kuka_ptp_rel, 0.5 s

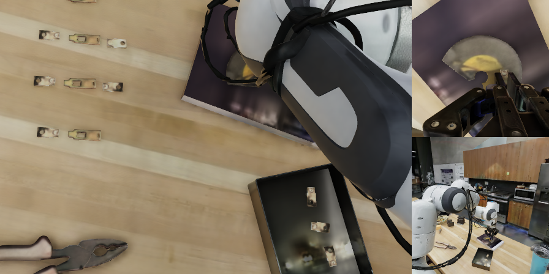R joints -9 15 0 -115 -2 130 134, 592 -99 35, 1 -3 -100, 62 -78 3, 11. Camera 297 206 695, 27 -27 -92, -7 -96 26

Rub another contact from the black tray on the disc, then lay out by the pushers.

PTP_REL {A1 0.74, A2 0.14, A3 -1.14, A4 0.24, A5 0.70, A6 -0.36, A7 9.42}
GRIP(0.0)
